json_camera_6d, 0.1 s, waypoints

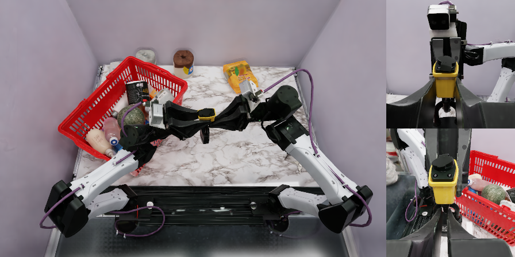R 60 -21 657, -99 8 -14, -14 -87 47, 7. L 32 -32 628, 85 -33 -40, 13 88 -46, 25. Camera 973, 2 -47 -88
{"right": {"position": [0.060, -0.021, 0.657], "rotation": [0.086, -0.480, -0.873, -0.138, -0.874, 0.467], "gripper": 0.007}, "left": {"position": [0.032, -0.032, 0.628], "rotation": [-0.507, -0.338, -0.793, 0.125, 0.882, -0.455], "gripper": 0.025}}

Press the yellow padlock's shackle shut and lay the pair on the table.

{"right": {"position": [0.064, -0.027, 0.628], "rotation": [0.143, -0.398, -0.906, -0.128, -0.916, 0.381], "gripper": 0.000}, "left": {"position": [0.041, -0.023, 0.656], "rotation": [-0.427, -0.422, -0.800, 0.097, 0.858, -0.505], "gripper": 0.000}}
